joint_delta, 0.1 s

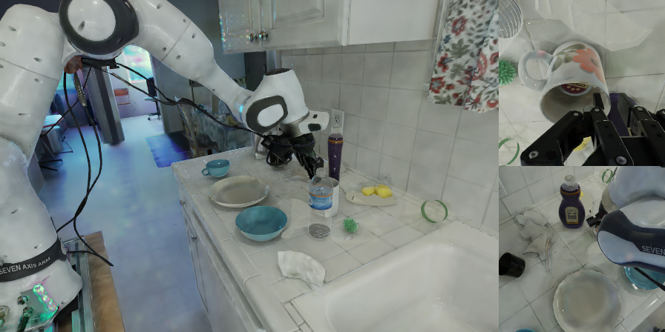R joints -1 32 -8 -103 7 155 0, 735 -112 104, 34 -7 -94, 20 98 0, 25. Camera 165 -685 482, 47 80 -38, 85 -53 -7

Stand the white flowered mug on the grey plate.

R493530506523506519495499
